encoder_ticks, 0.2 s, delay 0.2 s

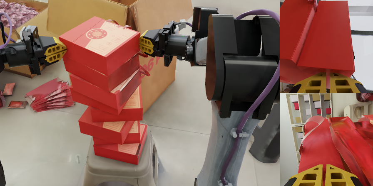R joints 5 103 62 20 -69 73, 412 -42 229, 25 96 -12, -7 -11 -99, 0. L joints 14 76 36 22 69 -74, 337 156 235, 56 -82 -11, 8 -8 99, 0. Camera -218 -122 618, 73 9 -68, 13 -99 1
2102,3216,2753,2276,1257,2877,0,2206,2916,2459,2297,2832,1202,0

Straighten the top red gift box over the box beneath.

2103,3217,2752,2293,1254,2879,0,2207,2917,2463,2300,2831,1202,0
